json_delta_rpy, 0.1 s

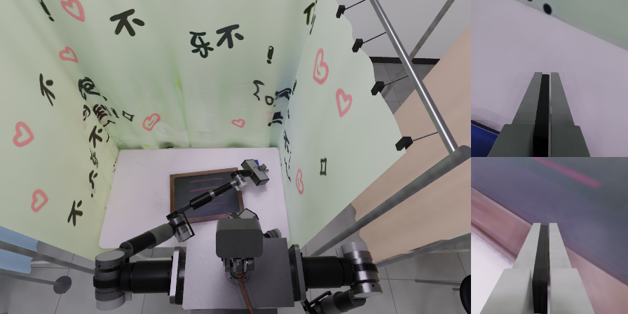R 352 25 31, 60 55 -58, 68 -74 0, 0. L 606 -200 48, 40 -65 -65, -85 -53 0, 0. Camera -104 23 1408, 51 -3 -86, -3 -100 2

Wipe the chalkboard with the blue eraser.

{"left": {"position": {"x": 0.1, "y": 0.6, "z": -4.4}}}
